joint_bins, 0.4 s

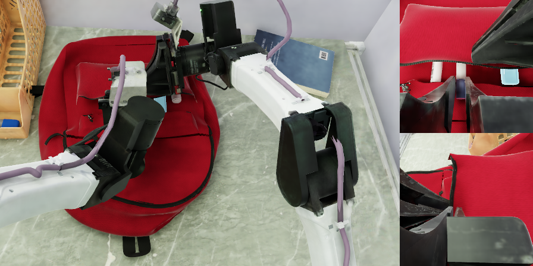R joints 18 144 120 -16 -78 -15, 470 23 135, -16 98 -14, 91 9 -40, 4. L joints -44 113 66 20 -44 -19, 439 45 100, 94 8 -34, 8 -100 -1, 12. Camera 5 -4 760, 50 -12 -86, -5 -99 12

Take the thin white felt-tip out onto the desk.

128 128 128 128 128 128 0 115 103 149 40 131 92 0
